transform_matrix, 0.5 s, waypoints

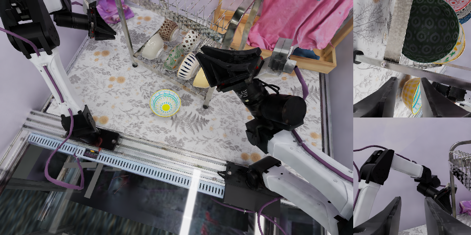R 169 -47 386, 30 76 58, 95 -28 -13, 25. L 404 358 138, 46 -79 -41, 8 -42 91, 23. Camera -135 -64 705, 39 11 -91, 26 -96 0
right matrix: -0.058 0.952 0.300 0.169 -0.588 -0.275 0.761 -0.047 0.807 -0.132 0.576 0.386; gripper: 0.025
left matrix: 0.885 0.082 0.459 0.404 0.449 -0.416 -0.791 0.358 0.126 0.906 -0.405 0.138; gripper: 0.023

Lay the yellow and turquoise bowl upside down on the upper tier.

right matrix: -0.058 0.952 0.300 0.170 -0.589 -0.275 0.760 -0.047 0.806 -0.133 0.576 0.386; gripper: 0.024
left matrix: 0.833 -0.094 0.545 0.266 0.294 -0.759 -0.580 0.267 0.468 0.644 -0.605 0.143; gripper: 0.024
